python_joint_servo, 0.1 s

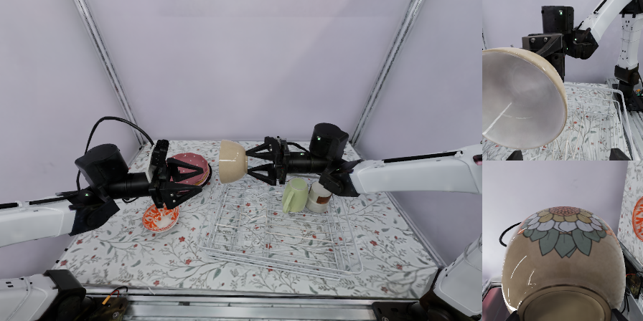R joints 40 98 55 42 -50 91, 270 -7 266, 1 100 -1, -1 -1 -100, 60. L joints -31 67 29 37 52 -1, 210 122 265, 13 -99 -1, -99 -13 1, 59. Camera -93 8 579, 77 2 -64, 2 -100 -1
right.servo_j([0.695, 1.712, 0.966, 0.741, -0.878, 1.590])
right.gripper.move(0.060)
left.servo_j([-0.534, 1.172, 0.503, 0.653, 0.903, -0.014])
left.gripper.move(0.059)

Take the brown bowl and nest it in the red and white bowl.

right.servo_j([0.696, 1.713, 0.965, 0.730, -0.865, 1.585])
right.gripper.move(0.019)
left.gripper.move(0.060)
